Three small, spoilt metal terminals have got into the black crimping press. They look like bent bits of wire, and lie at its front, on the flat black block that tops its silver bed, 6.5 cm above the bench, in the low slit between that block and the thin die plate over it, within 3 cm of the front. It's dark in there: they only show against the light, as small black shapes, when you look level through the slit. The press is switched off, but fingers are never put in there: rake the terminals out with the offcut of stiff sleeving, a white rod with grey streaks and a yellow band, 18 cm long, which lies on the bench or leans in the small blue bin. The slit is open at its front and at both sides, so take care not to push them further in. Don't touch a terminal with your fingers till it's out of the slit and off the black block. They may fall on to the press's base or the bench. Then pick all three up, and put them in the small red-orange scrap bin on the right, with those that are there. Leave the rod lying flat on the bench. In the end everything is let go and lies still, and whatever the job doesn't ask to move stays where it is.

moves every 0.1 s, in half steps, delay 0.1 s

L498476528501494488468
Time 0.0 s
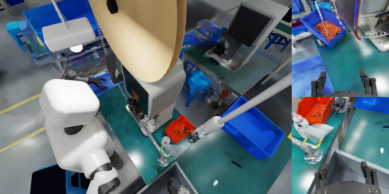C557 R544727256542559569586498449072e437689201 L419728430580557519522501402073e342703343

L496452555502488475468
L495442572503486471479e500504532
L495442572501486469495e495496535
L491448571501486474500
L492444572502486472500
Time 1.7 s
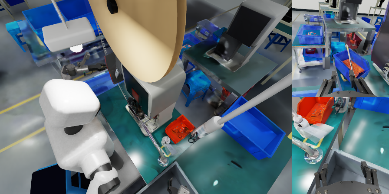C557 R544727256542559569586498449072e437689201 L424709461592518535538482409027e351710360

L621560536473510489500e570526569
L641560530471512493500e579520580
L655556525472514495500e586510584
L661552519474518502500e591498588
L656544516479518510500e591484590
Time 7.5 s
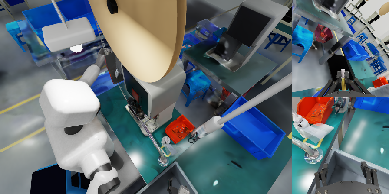C557 R544727256542559569586498449072e437689201 L486710483597523503518431430007e393696408

L500500500
L500496500
L500494500
L500494500
hold
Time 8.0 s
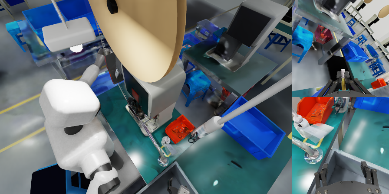C557 R544727256542559569586498449072e437689201 L485709483597522504519430431007e392696407

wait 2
L498502499e498502499
L492508494504500501495e492508494
L485516487507502500495e483516486
L476526482512502501495e476524479
L466532475514502500495e467532470
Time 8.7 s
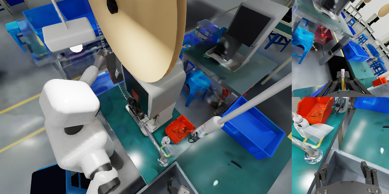C557 R544727256542559569586498449072e437689201 L483711482598522504518433428007e390698405

L456536468518502502495e458536462
L445538463521502505495e450536456
L434538458524504507495e443534449
L423538453526504508495e434530444
L415532447529504510495e424526437
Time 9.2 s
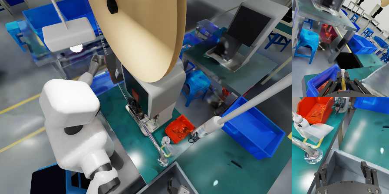C557 R544727256542559569586498449072e437689201 L470719473597524506518448416007e378706395

L408530440532506514495e419518431
L402524434532508517495e415508429
L400520430534510521495e414496427
L399514427536512525495e414486427
L403508422534516528495e415474429
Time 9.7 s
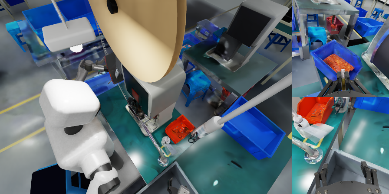C557 R544727256542559569586498449072e437689201 L447724458593535508516478404007e358708378

L408504421533518530495e419464431
L414502420534520532495e424456434
L421502420531522533495e430450439
L432498423528524533495e439444447
L440498428524524533495e448444453
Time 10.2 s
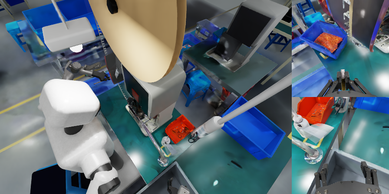C557 R544727256542559569586498449072e437689201 L426725438582556506501510400007e340699362

L448498434520522531495e456446461
L456500444517520528495e465450467
L464500454513518523495e473458475
L475500466509514516495e481468482
L485502480505508511495e489480488
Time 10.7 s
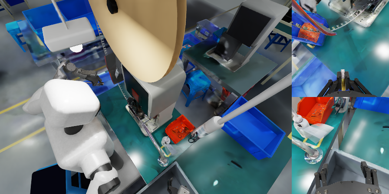C557 R544727256542559569586498449072e437689201 L415724424568573503479523405007e331687354

L492502490e496492495
L498500496
hold
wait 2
L504504498498498499495e502502501
L518516495494496498495e504508505
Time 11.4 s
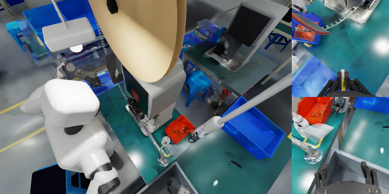C557 R544727256542559569586498449072e437689201 L413724422566576502476523406007e330686353

L539532488489494498495e508514510
L559546480488494497495e513520516
L573556470487492498495e515526520
L581564458483492500495e519528522
L583568448483494503495e523530527
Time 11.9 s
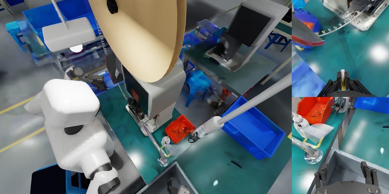C557 R544727256542559569586498449072e437689201 L425735418566575500484514402007e332689356

L581570441486494507495e523530527
L575568435487496508495e524528528
L566562431491498510495e524526526
L553556432494498513495e524524526
L542546437495502511495e520520523
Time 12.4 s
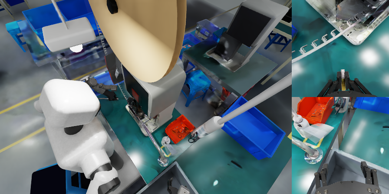C557 R544727256542559569586498449072e437689201 L442753404559581496491502400007e337696362

L530536445497502512495e517516521
L520526460499502509495e515512517
L515512474e508506510
L507506490e504504505
L502500497
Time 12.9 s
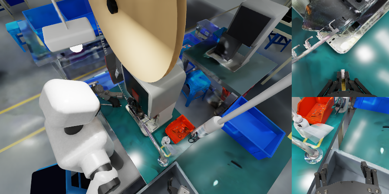C557 R544727256542559569586498449072e437689201 L447760394553585494490500401007e341699365

hold
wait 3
L502508501
L502518501
L500520500
L500514500
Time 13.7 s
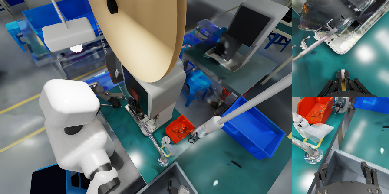C557 R544727256542559569586498449072e437689201 L448762394553585494489500401007e341699365

L500508500
L500504500
L500500500501500503514
L500498500501500503513
L502494501500500500518
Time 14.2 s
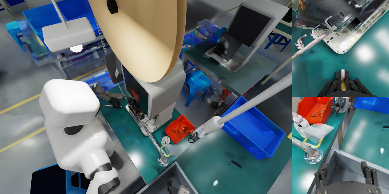C557 R544727256542559569586498449072e437689201 L448763394553585494490500401013e341699365

L499492502500500500510
L484476502499500490506
L470462502498500482500
L459462504497498479500
L458462505497498479500
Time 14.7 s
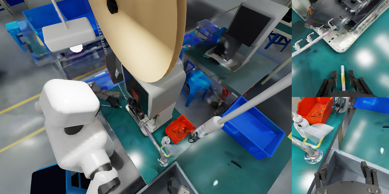C557 R544727256542559569586498449072e437689201 L445757394561579493489500401026e337696360

L471480504498498489500
L486496503
hold
hold
hold
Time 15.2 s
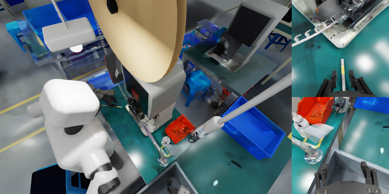C557 R544727256542559569586498449072e437689201 L441753395566575493489500401026e333692352

L498502499e501500498
L494506498496500495500e499498494
L487512498492502490500e497496491
L476520500489502488500e496494488
L469520503487502484500e496494485
L458520505488502482500e495492482
L447520510492500480500e495490479
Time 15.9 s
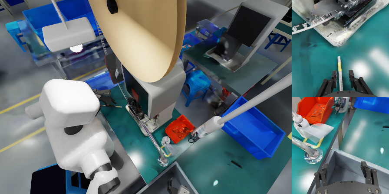C557 R544727256542559569586498449072e437689201 L437755394575564485486494401026e332691349

L438516514493498478500e494488477
L428514514495496479500e494488477
L424512516501494481500e494486477
L422510515504494483500e495486479
L426508513505494486500e495488482
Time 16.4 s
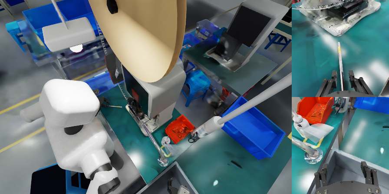C557 R544727256542559569586498449072e437689201 L422757397587547484485495401026e331688343

L434506511505494489500e497490483
L447506508506494492500e497492486
L465504505504496498500e498494492
L484504502e498496496
L497502501
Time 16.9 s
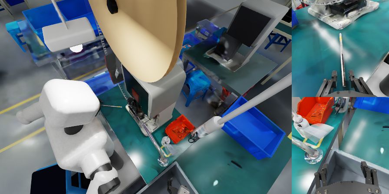C557 R544727256542559569586498449072e437689201 L409757398591541489488500401026e330686340

hold
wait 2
L498506499
L498508499
L498508499e488480525
L500508500e484474535
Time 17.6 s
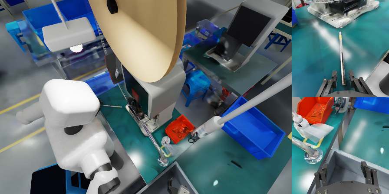C557 R544727256542559569586498449072e437689201 L409758399591541490489500401026e330686341

L494512494499504502500
L496510495
L498508499
L501508498e493488524
L501508498e492484530
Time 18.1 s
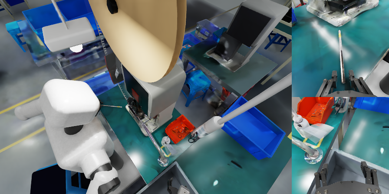C557 R544727256542559569586498449072e437689201 L409760398591541489488501401026e328683345

L498510496
L497508498
L500506500
L502508501e500498517
L502510501e498496521
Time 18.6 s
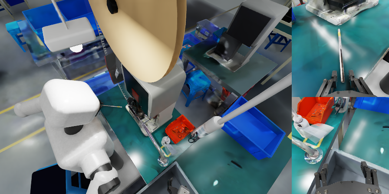C557 R544727256542559569586498449072e437689201 L409761398591540489488501401026e327681348

L497512498
L500500500500500500500
hold
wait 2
L500502500500500500491
L503504499500500500491
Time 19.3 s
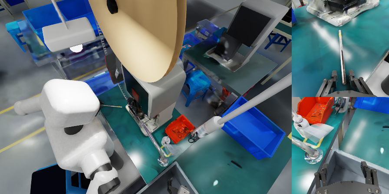C557 R544727256542559569586498449072e437689201 L409761398591540489487501401025e327680350

L503504499500500500490
L504504501500500500494
L502504501500500500484
L502504501500500500486
L500502500500500500494
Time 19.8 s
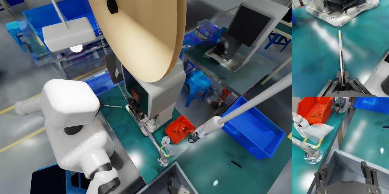C557 R544727256542559569586498449072e437689201 L410762398591539489487501401007e327680350

L500502500500500500495
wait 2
L509482490498490503496
L518460476497482505496
L530442455499480502496
L536438447501478498496
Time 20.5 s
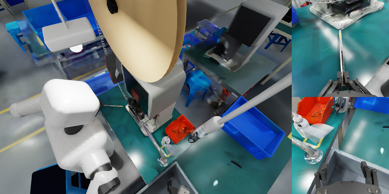C557 R544727256542559569586498449072e437689201 L413757395591542496496500400006e326676343

L540436440501478496496e518470377
L544436438499478494496e533476368
L530456467501486496496
L512482489
hold
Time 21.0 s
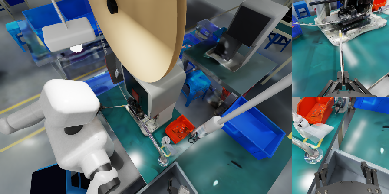C557 R544727256542559569586498449072e437689201 L421745384591540510511500401006e330669320

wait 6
L512498501
L522496503
L531496501
L531498501e514530486
L533498501e517532485
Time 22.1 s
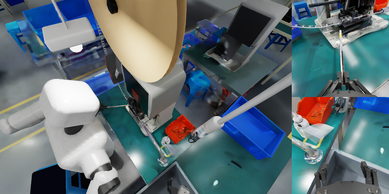C557 R544727256542559569586498449072e437689201 L425745384591540510511500401006e330671320

L533494505
L532496502
L532498502
L532498502
L532498502
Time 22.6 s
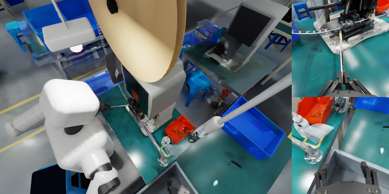C557 R544727256542559569586498449072e437689201 L432745385591540511512500401006e332677320

L531498501
L531498501
L532498502
L532498502
L533496501
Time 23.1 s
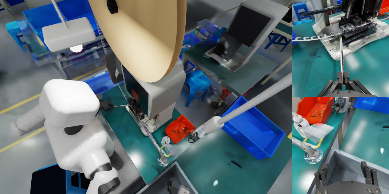C557 R544727256542559569586498449072e437689201 L439745386591540511512500401006e333682322

L533496501500500500496
L524496500
L523498501
L528500502
L523498501499500502496
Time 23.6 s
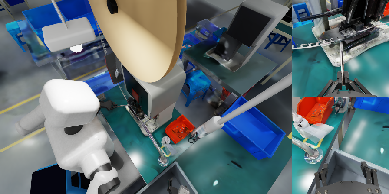C557 R544727256542559569586498449072e437689201 L445745387591541511512500401006e334686325

L521498495499512502496
L520498492500524500496
L519500493500534500496
L516502491502538501496
L514502493502538501496
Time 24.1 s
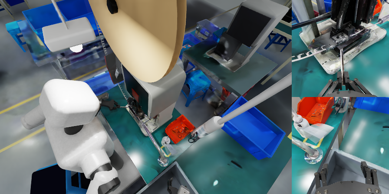C557 R544727256542559569586498449072e437689201 L450744384591541494494499400006e334691336

L514502493502538501496
L521502495502530501496
L524502492500522500496
L527502489500514500496
L527502489500510500496
